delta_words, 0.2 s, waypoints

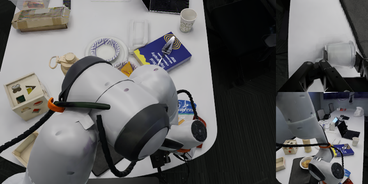R 67 1053 247, -37 93 5, -24 -15 96, 46. Camera 1087, 0 90 45, 100 0 0

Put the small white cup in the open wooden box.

R right 4 up 13 close 40
